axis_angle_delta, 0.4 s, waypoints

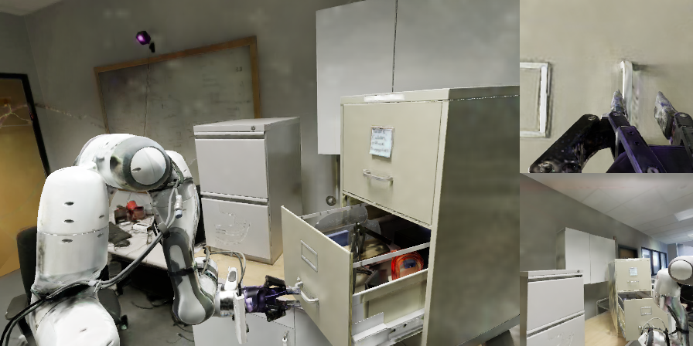R 462 -245 212, 56 -83 -2, -3 1 -100, 37. Camera -175 -567 761, 81 54 -24, 54 -84 -6

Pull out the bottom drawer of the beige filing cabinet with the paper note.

position: -1.9 2.6 1.2; rotation: -0.12 -0.99 0.02 2.2; gripper: 8.7
